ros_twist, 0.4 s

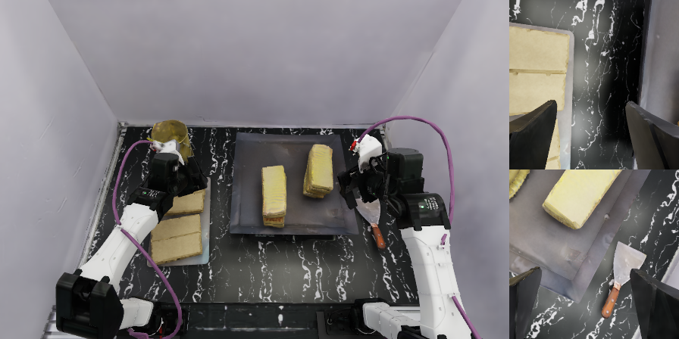R 310 -263 305, 72 23 -65, 46 -87 19, 88. L 379 198 184, 76 -19 -63, 10 -92 39, 67. Camera -82 31 985, 53 -2 -85, 0 -100 3

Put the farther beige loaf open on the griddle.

right_twist: {linear: {x: 0.006, y: 0.042, z: -0.006}, angular: {x: -0.02, y: 0.00, z: 0.03}}
right_gripper: {position: 0.088}
left_twist: {linear: {x: 0.021, y: 0.120, z: -0.030}, angular: {x: -0.26, y: 0.03, z: 0.01}}
left_gripper: {position: 0.061}
